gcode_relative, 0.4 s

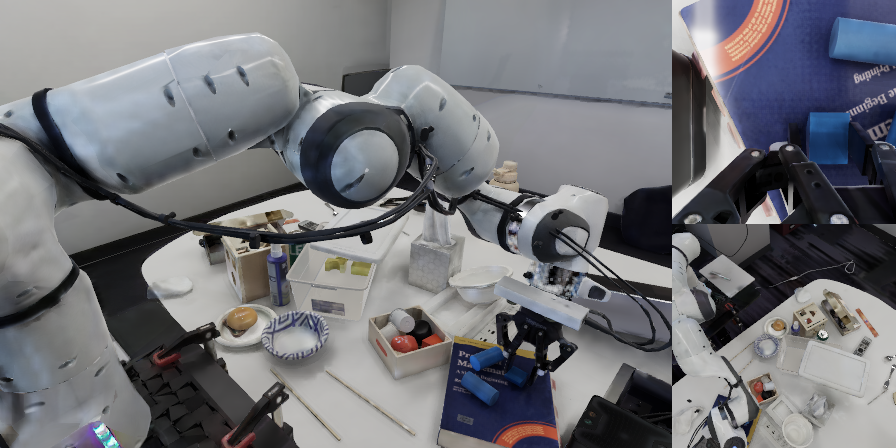R 603 -308 71, -33 0 -94, 3 100 -1, 40. Camera -17 -461 649, 63 64 -44, 70 -71 -2

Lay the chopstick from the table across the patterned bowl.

G91 G1 X-28.4 Y37.4 Z24.5 A2.4 B-3.1 C14.0 S22.4
